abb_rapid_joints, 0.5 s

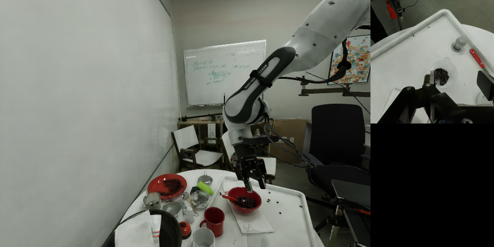R joints 0 24 -3 -121 25 115 12, 461 56 277, -39 39 -84, 55 83 13, 56. Camera 396 566 647, 55 -80 -24, -83 -55 -7
MoveAbsJ [-0.2,23.5,-3.1,-120.6,25.4,114.5,12.1], vmax, fine, tool0;
g_MoveTo 56.3;

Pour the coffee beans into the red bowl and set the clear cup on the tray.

MoveAbsJ [-3.6,39.2,-3.9,-105.5,27.8,107.6,16.8], vmax, fine, tool0;
g_MoveTo 56.4;
